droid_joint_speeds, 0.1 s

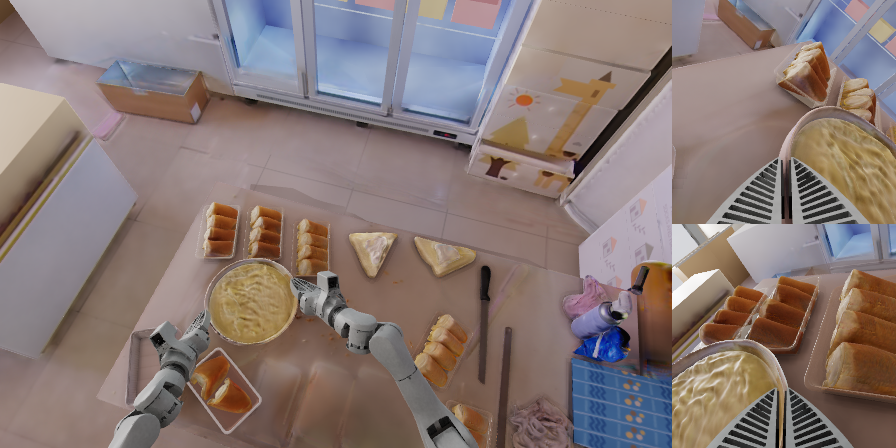R joints -42 -6 -31 -107 56 -49 -29, 548 169 86, 60 58 -55, 35 -81 -46, 5. L joints 120 57 -39 -129 -105 7 24, 439 425 100, 78 -1 -62, 37 -80 47, 5. Camera 72 35 1294, 49 1 -87, 1 -100 0

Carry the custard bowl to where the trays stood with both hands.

[-0.02, -0.01, -0.01, 0.01, -0.02, 0.02, 0.03, 1.00, -0.01, 0.01, 0.03, 0.01, 0.01, -0.01, 0.00, 1.00]
